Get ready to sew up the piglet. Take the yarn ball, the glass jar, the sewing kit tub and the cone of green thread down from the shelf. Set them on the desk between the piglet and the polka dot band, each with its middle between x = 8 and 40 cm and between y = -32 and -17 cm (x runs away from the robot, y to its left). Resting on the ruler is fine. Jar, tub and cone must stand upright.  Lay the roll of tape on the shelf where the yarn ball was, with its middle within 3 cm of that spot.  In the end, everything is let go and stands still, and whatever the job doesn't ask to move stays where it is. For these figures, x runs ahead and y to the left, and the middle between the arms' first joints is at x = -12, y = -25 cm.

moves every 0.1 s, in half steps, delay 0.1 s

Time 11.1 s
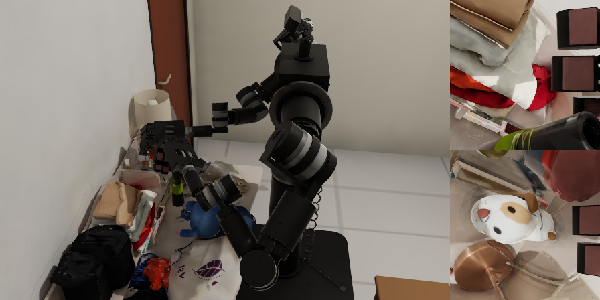C534 R426783653451568445419489558049e540767722 L451756586525561575591511460025e526759465

R615504486501478496500
R617532488501472496500e543532581
R612556493503470495500e544528587
R599580498505470495500
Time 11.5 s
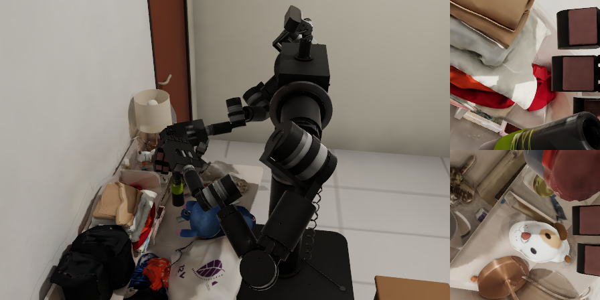C534 R447784650462569438411491545049e548773733 L451756586525561575591511460025e526759465

R589598500505470495500
R571610504506472497500
R559618504504474497500e562516540
R541614506504480497500e564516513
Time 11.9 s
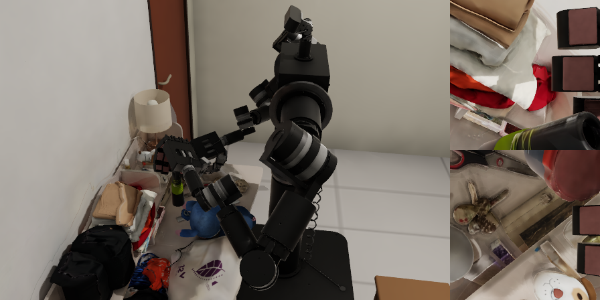C534 R467807649480572434402492520049e559777749 L451756586525561575591511460025e526759465

R527606506504486497500
R517582504502490498500
R510564501502494498500
R504542501
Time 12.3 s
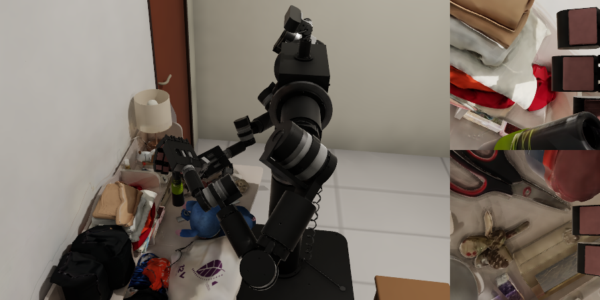C534 R472827650488574433401493510049e571780749 L451756586525561575591511460025e526759465

R502528500
R500514500
hold
hold
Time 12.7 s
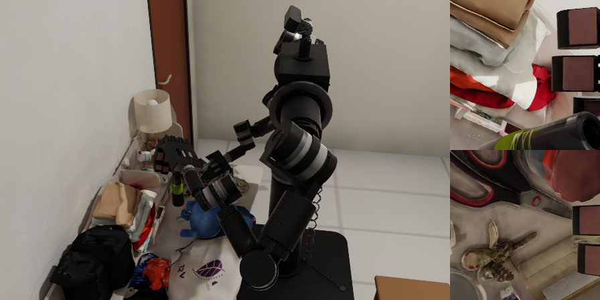C534 R472832650489574434401494510049e576781744 L451756586525561575591511460025e526759465

hold
R504498499500500500530
R508496501500500500530
R506482501500500500510
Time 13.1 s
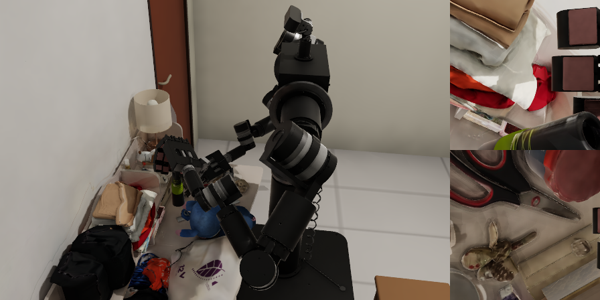C534 R472831650489574434401494510068e576781744 L451756586525561575591511460025e526759465

R502466500
R492434499501500506500
R486408500499500510500
R462396499505502509500
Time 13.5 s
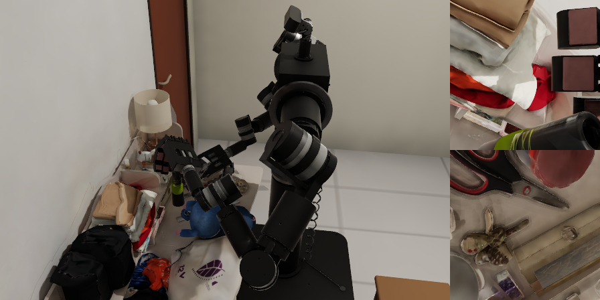C534 R473823650488574434401493510078e570780751 L451756586525561575591511460025e526759465

R439392500511506509500
R417404499515506504500e374450497
R401424500516504498500e374440483
R405448499514504496500
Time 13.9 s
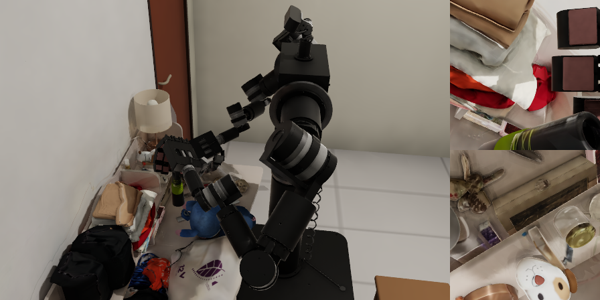C534 R461803651482578440402487513078e547772755 L451756586525561575591511460025e526759465

R415468500514504496500
R437484501510502497500
R458490500e487492482
R480496501e510510486
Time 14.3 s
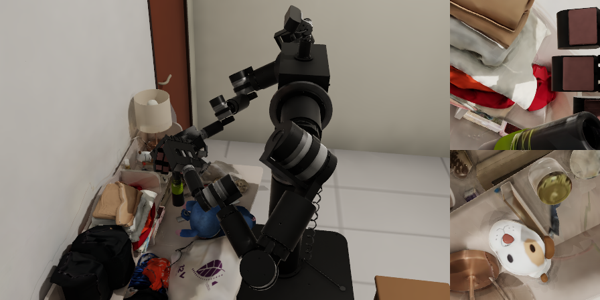C534 R442795651483584449402489514078e527760751 L451756586525561575591511460025e526759465

hold
hold
hold
R491504507505500503483
R480508513507500505483
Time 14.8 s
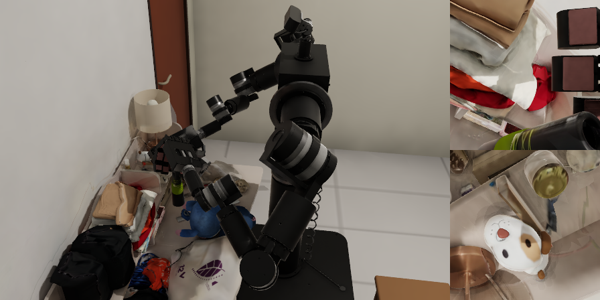C534 R441795651483584449402488515069e529761750 L451756586525561575591511460025e526759465

R467522523514498510500
R458532532520498515500e517514492
R467542527518498514500e530524482
R482550517513500508500
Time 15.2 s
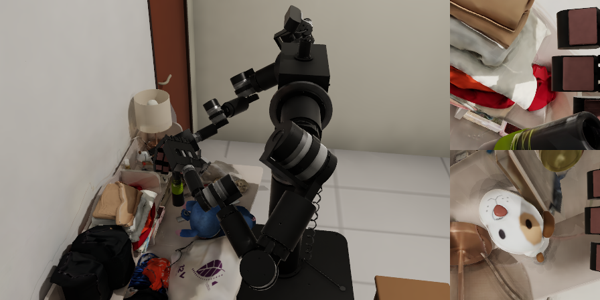C534 R433800656475588459403478511061e530762749 L451756586525561575591511460025e526759465

R491540509509500505500
R498530502
R500514502
hold
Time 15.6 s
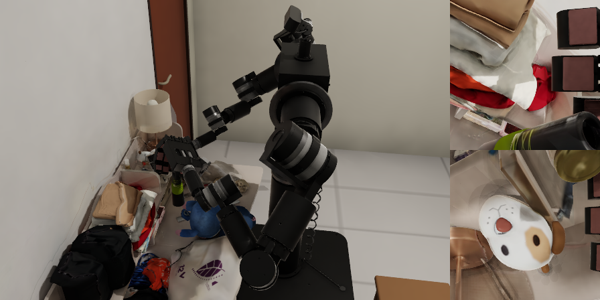C534 R432807658473589463404474510061e533765746 L451756586525561575591511460025e526759465

Re507504495
Re507504495
hold
hold
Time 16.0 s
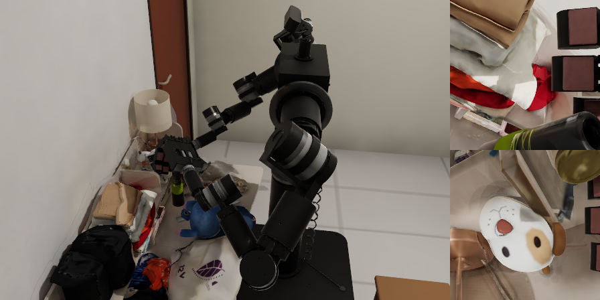C534 R432808658473589463404475510061e534766746 L451756586525561575591511460025e526759465

hold
R496500499502500500475
R494500499500500500475
R496498499
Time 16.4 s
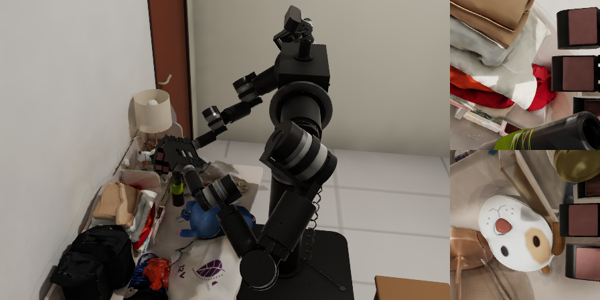C534 R431808658473589463404475510037e534765745 L451756586525561575591511460025e526759465

hold
R503484504
R507470505e505502509
R507468507e507504509
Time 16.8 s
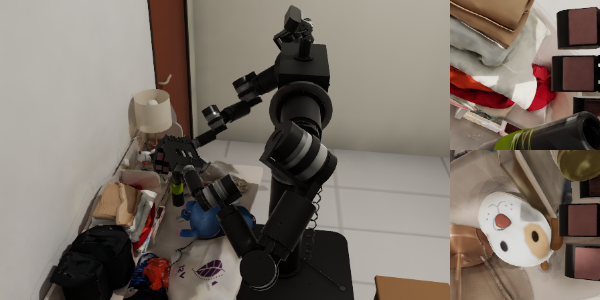C534 R431806658473589463404475510036e533765746 L451756586525561575591511460025e526759465

R509472505
R503484504
R498494502
hold
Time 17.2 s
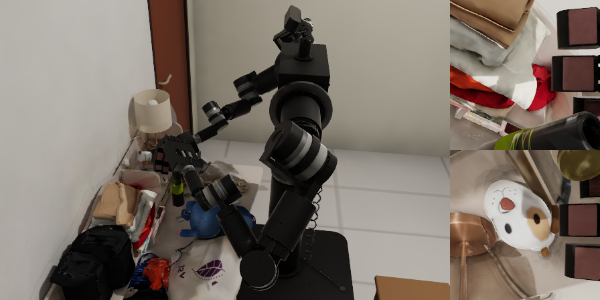C534 R433801659473589463404475510036e534765748 L451756586525561575591511460025e526759465

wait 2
R518502498
R536502495
R570508492500498500500
R596512491
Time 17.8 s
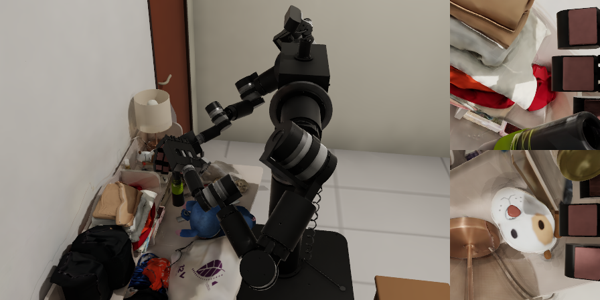C534 R438801658473589463404474509036e539768748 L451756586525561575591511460025e526759465

R618524490500498498500
R632530488
R634542488500496500500
R633552486
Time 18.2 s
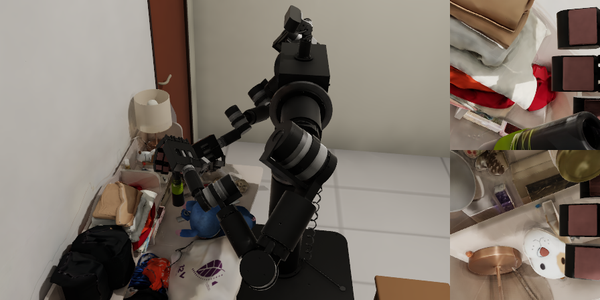C534 R463806656473589463404474508036e559777748 L451756586525561575591511460025e526759465

R625566487500496498500
R619578488
R598588491
R580594491501498496500
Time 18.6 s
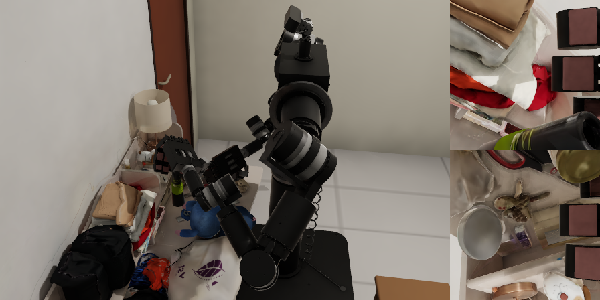C534 R486817654474589462404473505036e584782746 L451756586525561575591511460025e526759465

R552582495e581490457
R528570498
R514550498
R506532499
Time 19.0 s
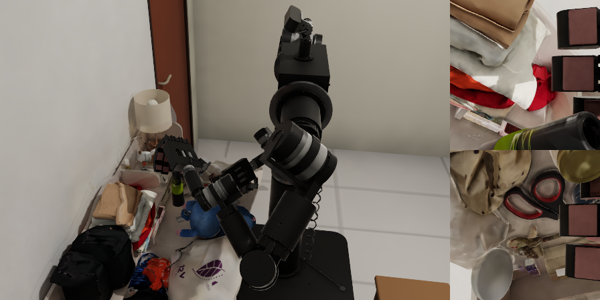C534 R497836652475589462403475504036e603780736 L451756586525561575591511460025e526759465

R502514500
R500504500e511496488
Re509498493
hold
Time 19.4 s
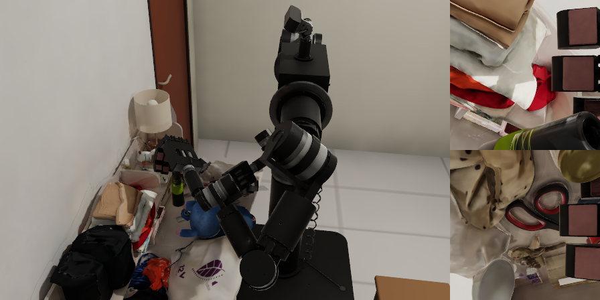C534 R498839652476589462403475504036e605780733 L451756586525561575591511460025e526759465

hold
hold
hold
hold
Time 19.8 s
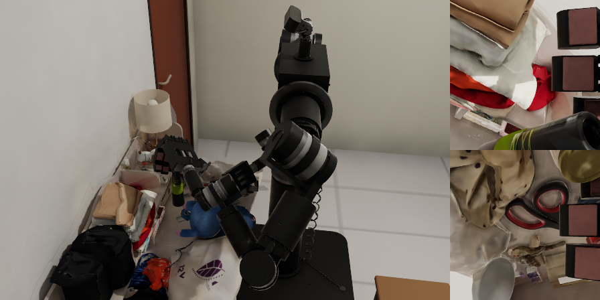C534 R498838652476589462403475504036e606779733 L451756586525561575591511460025e526759465

hold
R504498501500500500524
R508498503500500500524
R504482501498500500508
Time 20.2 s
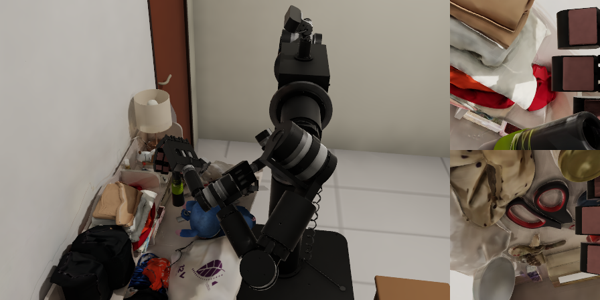C534 R498838652475589462403475504052e606779733 L451756586525561575591511460025e526759465

R498466500
R477436495492506499500
R460414491484512498500
R436402487473516498500
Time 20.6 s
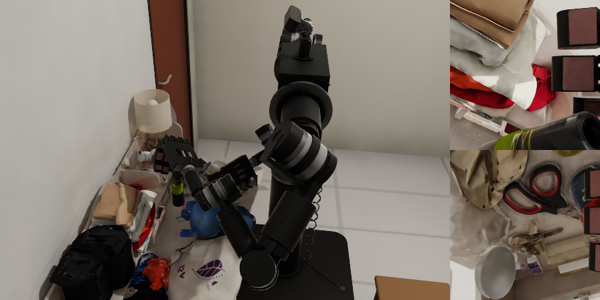C534 R497831652475588460403476507060e603780737 L451756586525561575591511460025e526759465

R417398481465520493500
R398406480458522490500
R390416479456520488500
R382432480456516486500e403494467
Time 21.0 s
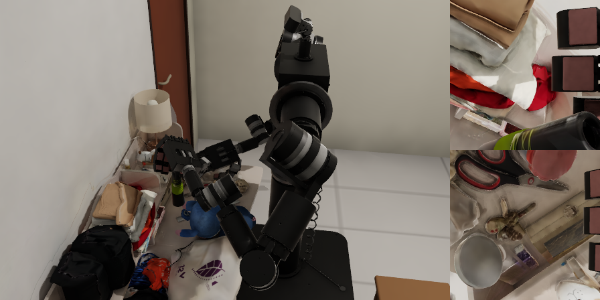C534 R480811649473577442404486526060e592781732 L451756586525561575591511460025e526759465

R374440479456514486500
R370456482458512486500
R371470484459510483500
R389486489468506486500
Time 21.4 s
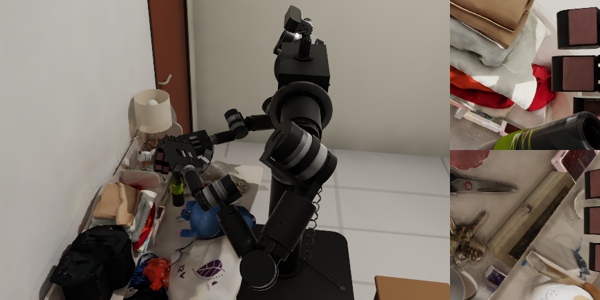C534 R451799644474555420408512538060e569778725 L451756586525561575591511460025e526759465

R408498492475504491500
R435506497483502494500
R457504498490502497500e467486492
R480502501
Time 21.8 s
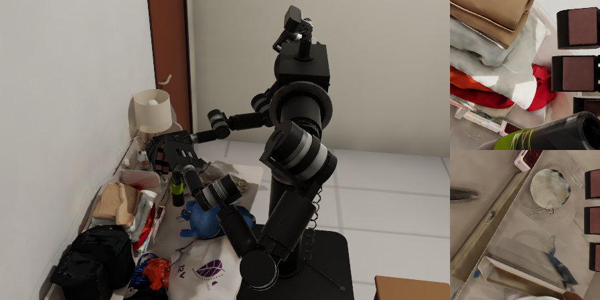C534 R435798642475542413410524537060e555774722 L451756586525561575591511460025e526759465

R496500501
hold
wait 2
R492514503506500501500
R485526506513502504500
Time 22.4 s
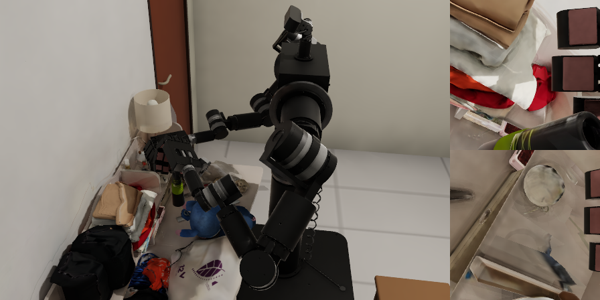C534 R432799642475542413411524538060e553773721 L451756586525561575591511460025e526759465

R481540509521502509500
R479554511528500510500
R487546506517500506500
R494530501506500501500
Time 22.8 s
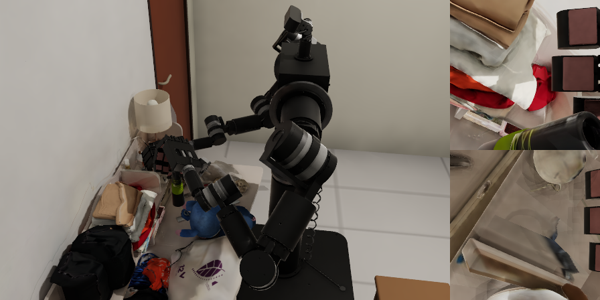C534 R428808645471553420410512541060e553771715 L451756586525561575591511460025e526759465

R500516498
hold
hold
hold
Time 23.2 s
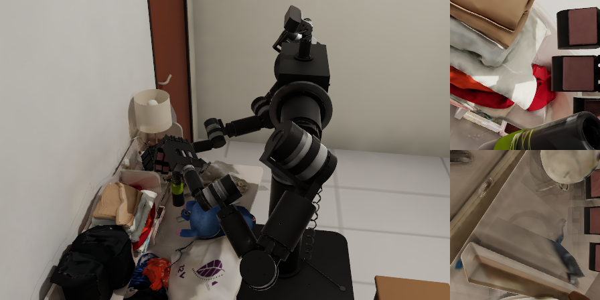C534 R428811645471555421410511541060e553770712 L451756586525561575591511460025e526759465

hold
R496500501500500500468
R494500501500500500468
R496498501
hold
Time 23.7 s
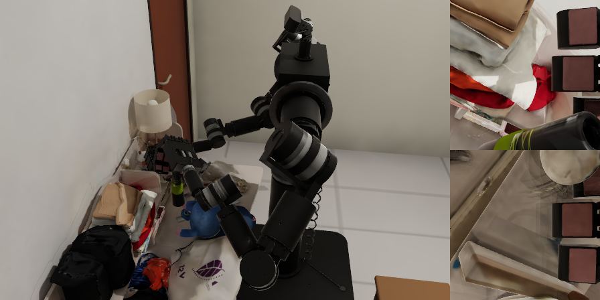C534 R427811645471555422410511541028e553770712 L451756586525561575591511460025e526759465

R505484495
R511470490
R513468490
R513470492
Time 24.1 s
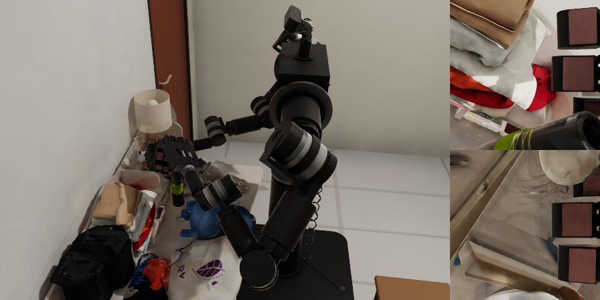C534 R428807643471555421410511541028e553771713 L451756586525561575591511460025e526759465

R508484497
R502496500
hold
hold
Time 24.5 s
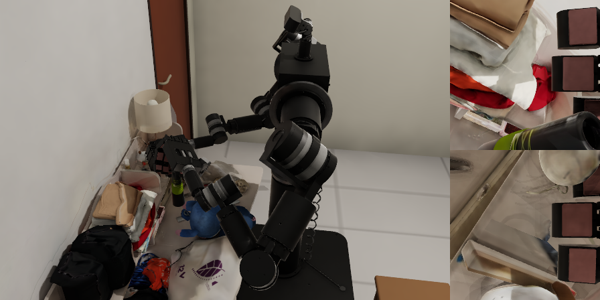C534 R430804643471555421410511541028e555772714 L451756586525561575591511460025e526759465

R516502498
R534502495
R565512487498498502500
R590520479499496506500
R596546467499496506500
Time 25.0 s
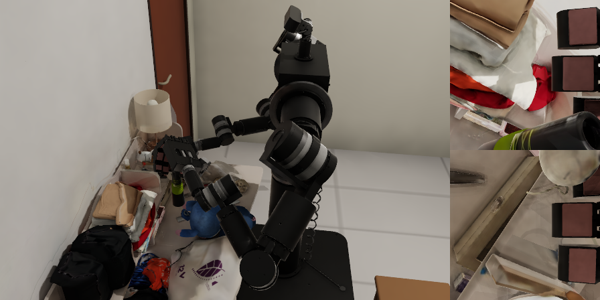C534 R437804641471554421409510541028e561774714 L451756586525561575591511460025e526759465

R595564455497494506500
R577586459494492503500
R558600468494492499500
R537602487493490495500
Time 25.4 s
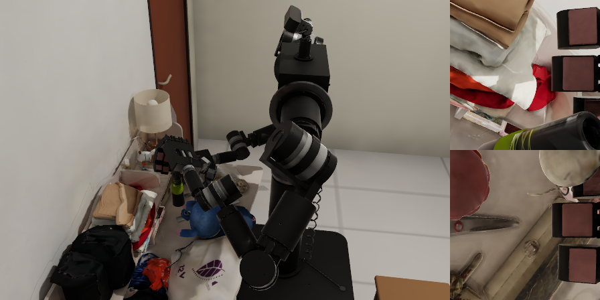C534 R456817633472551419407506536028e579774705 L451756586525561575591511460025e526759465

R521600503493490491500
R508578515497494490500
R504558516497496492500
R501538510
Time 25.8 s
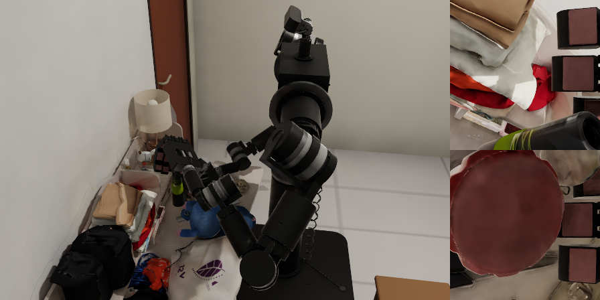C534 R462838633481548415405513529028e574774707 L451756586525561575591511460025e526759465

R499524506500498498500
R498510500
hold
hold
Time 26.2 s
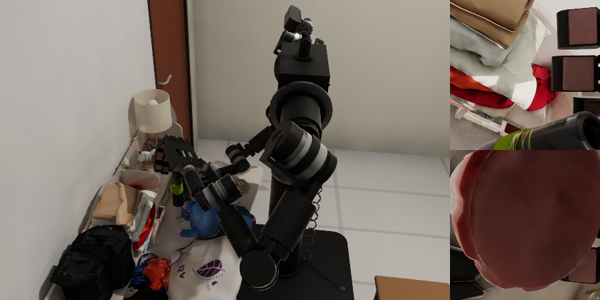C534 R462843634482548414405514528028e570773708 L451756586525561575591511460025e526759465

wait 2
R504498501500500500530
R508496501500500500530
R512484500500500500509
R512470500
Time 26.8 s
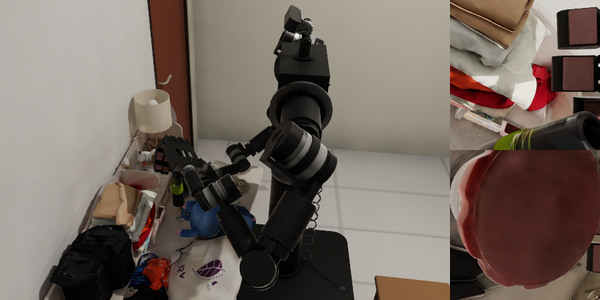C534 R462841634482548414405514528058e572774709 L451756586525561575591511460025e526759465

R527444502499498504500
R541422502497494508500
R567426503499486510500
R585436504500480512500
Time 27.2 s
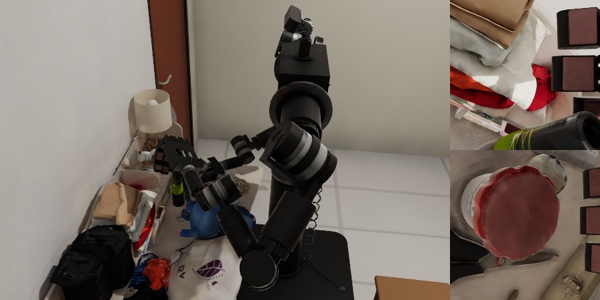C534 R469828634484546413404512524056e584777716 L451756586525561575591511460025e526759465

R605462504501468510500
R617484502503458508500
R623510501509452507500
R625530499511450505500
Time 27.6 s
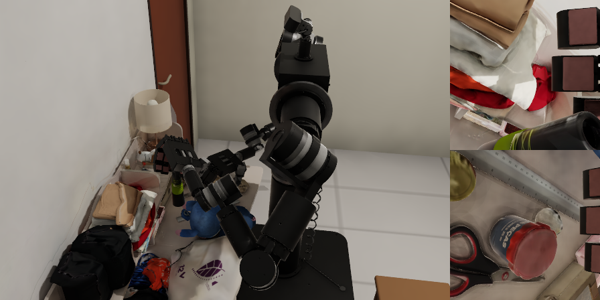C534 R492821633504545411400506498056e590781738 L451756586525561575591511460025e526759465

R619544496512454502500
R610552495514458502500
R590546494510468503500
R572542494508476501500e510500503
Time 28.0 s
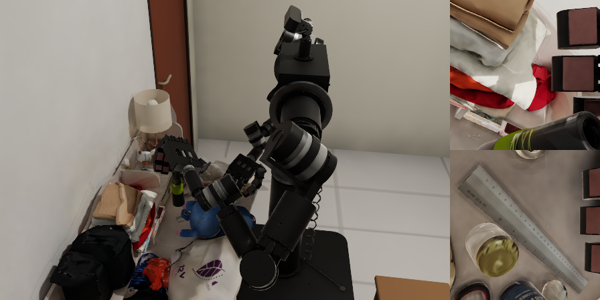C534 R517829632531553421406505466056e584781755 L451756586525561575591511460025e526759465

R552530495504486499500e525502489
R532518496502492502500
R516510498
R504504499e509500495
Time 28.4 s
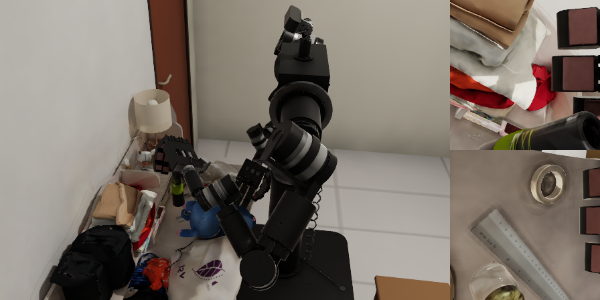C534 R527835631539555426410506457056e586781755 L451756586525561575591511460025e526759465

Re509500495
hold
hold
hold
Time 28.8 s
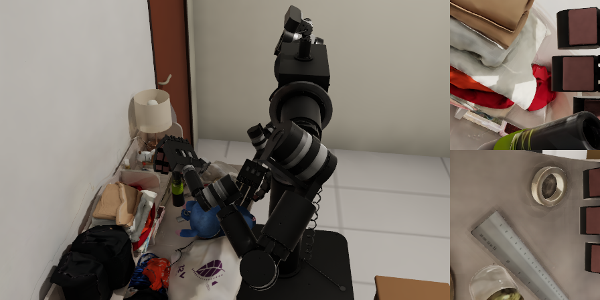C534 R527835631539555426410506457056e587781754 L451756586525561575591511460025e526759465

R486504498501500510500
R469508496505502520500
R465522495507502523500
R465534495508502525500
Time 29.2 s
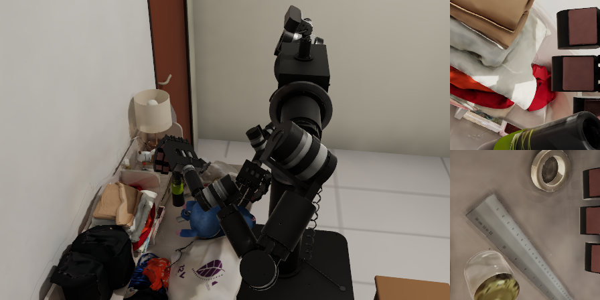C534 R523837631532561428409498458056e587781751 L451756586525561575591511460025e526759465

R479536497504502514500e510502454
R494532497501500504500e507502465
R498518498
R502506498
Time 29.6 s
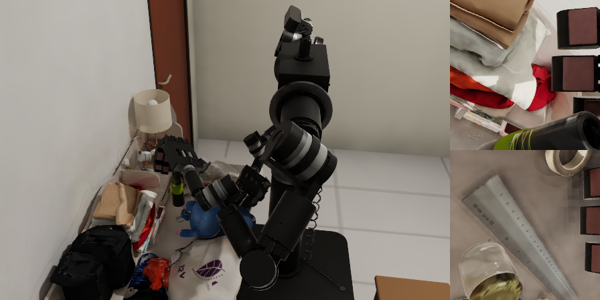C534 R519844630526566429410490458056e588782744 L451756586525561575591511460025e526759465

R502500500
hold
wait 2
R498500498500500500473
R495500495500500500473
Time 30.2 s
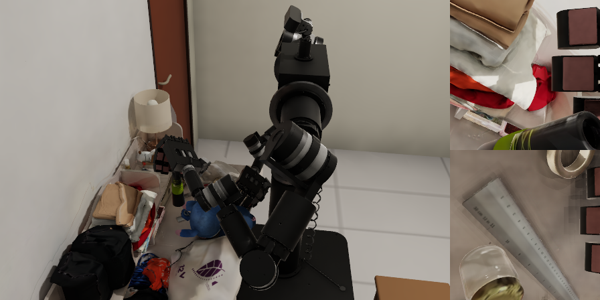C534 R519844630526566429410490458044e588782743 L451756586525561575591511460025e526759465

R495498497
hold
R499478504
R495458507
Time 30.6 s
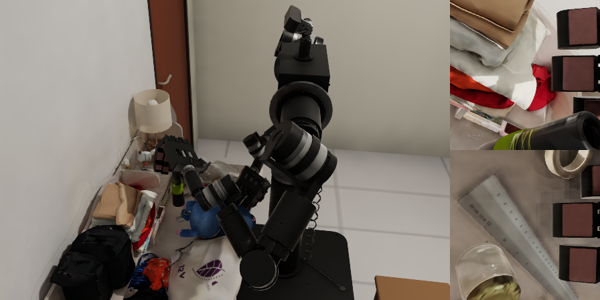C534 R518843629526566429410490458029e588782744 L451756586525561575591511460025e526759465

R493454509
R493458509
R497476505
R498494502
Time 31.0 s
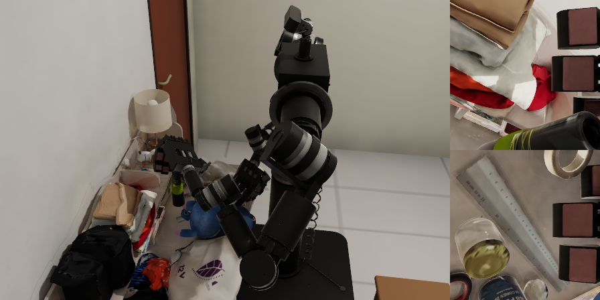C534 R517834631526566429410490458029e588782749 L451756586525561575591511460025e526759465

hold
hold
R484492502500504500500
R469486506500506498500
R439472512496516499500
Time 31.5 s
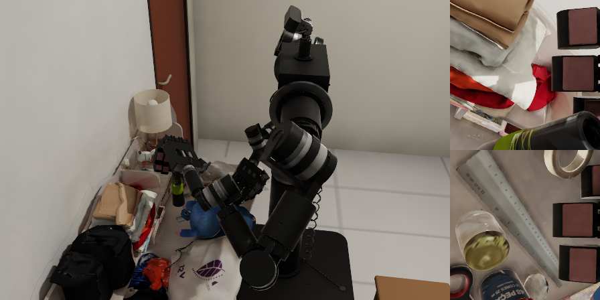C534 R515833631525566429409491460029e587781749 L451756586525561575591511460025e526759465

R412462518490524501500
R394452521488530500500
R380448525488536500500
R376448523488536500500
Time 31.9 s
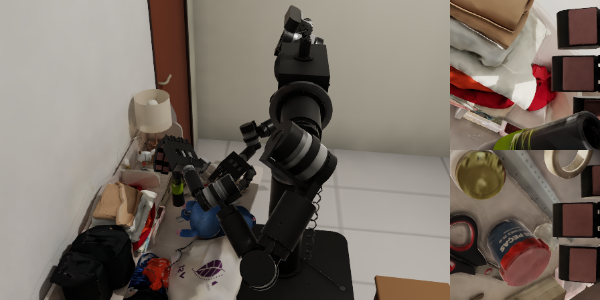C534 R498826635513561422404489475029e585782747 L451756586525561575591511460025e526759465

R376450521490536497500
R373452519493534495500
R373454518495534493500
R369458516497532492500e434488445
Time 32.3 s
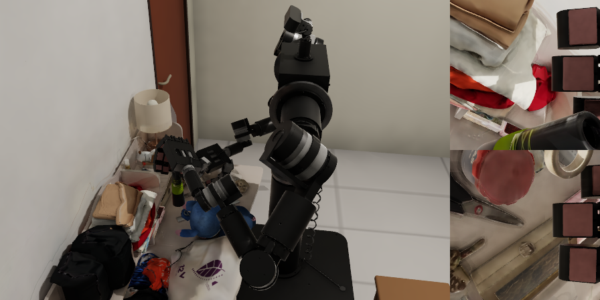C534 R468815641490556418401491506029e578781735 L451756586525561575591511460025e526759465

R368464512496530488500
R374472511496526488500
R382482508496522488500
R408498505496518488500
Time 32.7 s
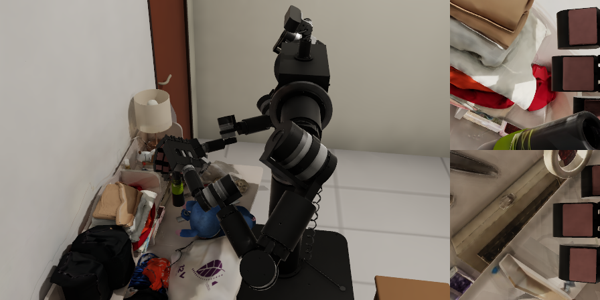C534 R444810644478556420403499526029e564777726 L451756586525561575591511460025e526759465

R431506499497514492500
R461516497497510494500
R483520496495506497500
R494512499
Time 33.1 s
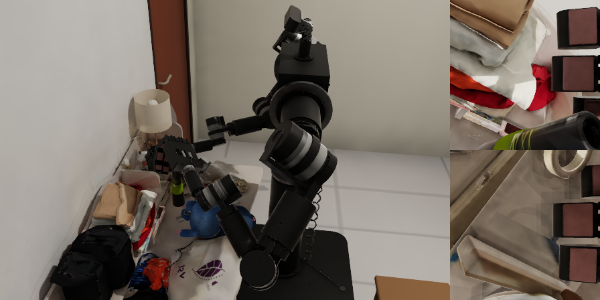C534 R428811645472556422407505536030e555771712 L451756586525561575591511460025e526759465

hold
hold
hold
R506498499500500500525
